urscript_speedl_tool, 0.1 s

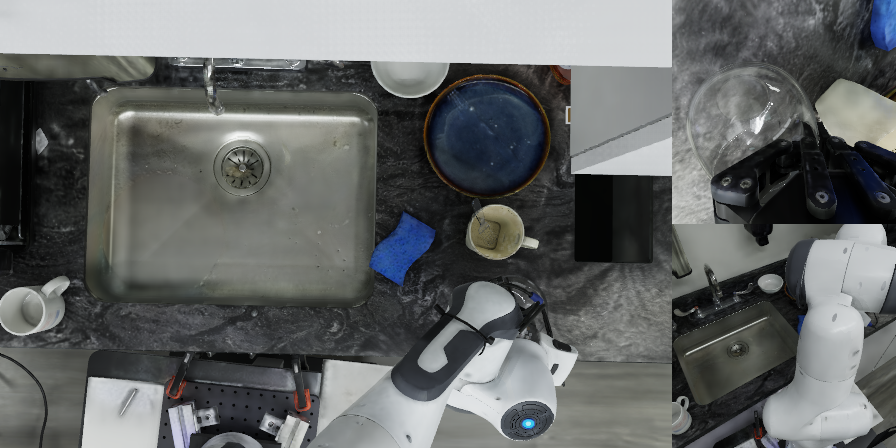R 287 1282 -51, 11 87 47, -45 -38 81, 8. Camera 1509, 0 100 4, 100 0 0

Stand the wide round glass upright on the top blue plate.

speedl(in_tool([-0.068, 0.062, -0.114, -0.03, -0.05, -0.03]), a=5)
rq_move(255)
